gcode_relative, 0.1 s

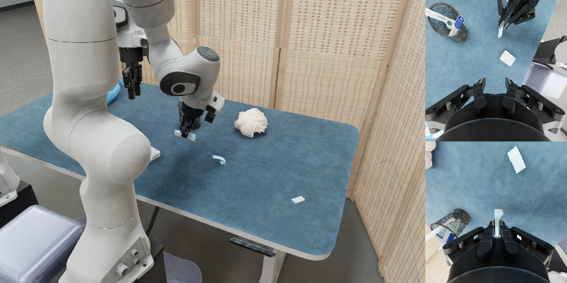R 447 -168 85, 12 35 -93, -97 -15 -19, 10. L 429 21 198, -18 -8 -98, -91 -37 20, 50. Camera -378 -704 691, 74 39 -55, 46 -89 0

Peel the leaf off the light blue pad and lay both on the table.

T1 G91 G1 X-0.1 Y7.9 Z-4.7 A-0.5 B1.3 C-1.0 S0.0
T2 G91 G1 X-2.2 Y11.4 Z2.8 A0.5 B-1.1 C-0.5 S49.7
